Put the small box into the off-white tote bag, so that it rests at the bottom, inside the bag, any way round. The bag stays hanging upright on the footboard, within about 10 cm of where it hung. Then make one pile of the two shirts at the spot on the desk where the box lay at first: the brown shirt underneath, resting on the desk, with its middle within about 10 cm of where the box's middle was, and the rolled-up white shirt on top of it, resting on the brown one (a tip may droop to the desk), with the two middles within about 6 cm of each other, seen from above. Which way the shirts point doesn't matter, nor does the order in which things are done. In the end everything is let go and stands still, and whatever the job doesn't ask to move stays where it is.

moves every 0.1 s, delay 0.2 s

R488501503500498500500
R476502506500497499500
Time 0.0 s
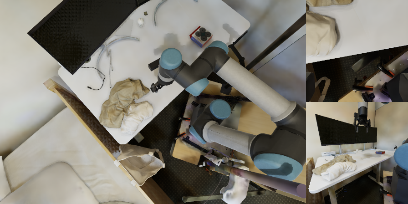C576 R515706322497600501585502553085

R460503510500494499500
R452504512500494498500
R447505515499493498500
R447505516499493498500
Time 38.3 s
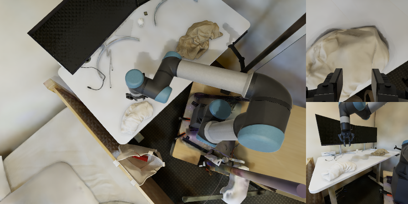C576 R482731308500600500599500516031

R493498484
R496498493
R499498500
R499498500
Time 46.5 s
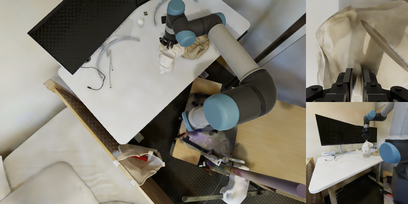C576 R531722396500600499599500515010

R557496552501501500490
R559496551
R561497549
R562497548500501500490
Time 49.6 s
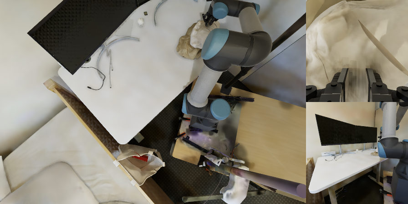C576 R596745448500600500599500511026

hold
hold
hold
hold
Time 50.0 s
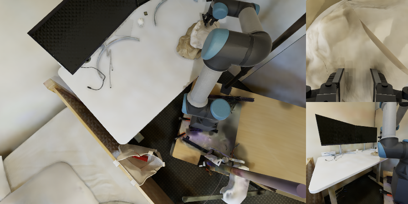C576 R596745448500600500599500511026

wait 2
R500489500
R500478500
R500464500
R500458500
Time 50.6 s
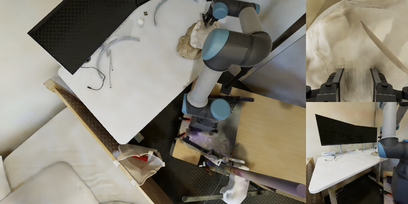C576 R596741448500600500599500511026

R494451496500500500506
R488448493500500500506
R478445487500500500518
R472445483501500500513
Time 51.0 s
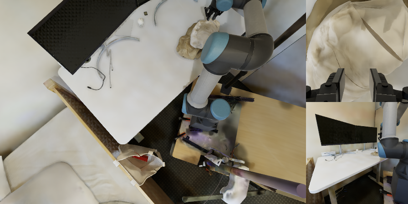C576 R594727447500600499599500511032

R469446481501500500523
R470448481501500500511
R476459486500500500515
R482469489500500500505
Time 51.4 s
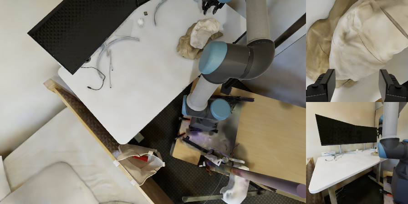C576 R583706440500600500599500511055

R491484495500499500505
R496491498
R499497500
R499497500
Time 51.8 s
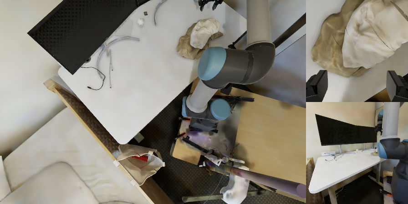C576 R580701438500600499599500511060

R499498500
R499498500
hold
hold
